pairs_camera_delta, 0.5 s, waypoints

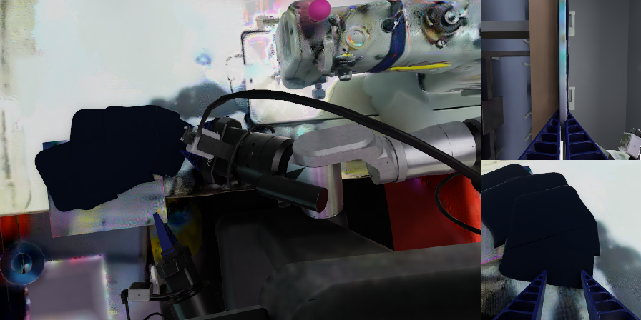R -103 -37 687, -81 -20 54, 28 -96 6, 42. L -164 113 689, -45 -89 2, 5 -4 -100, 7. Camera 705, 5 -3 -100

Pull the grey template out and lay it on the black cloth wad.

R: position x=+1 y=+0 z=+1 rotation rx=-0.1 ry=+0.1 rz=+0.2 grip=+1 | L: position x=+2 y=+11 z=+0 rotation rx=+0.0 ry=+0.1 rz=-0.1 grip=-7
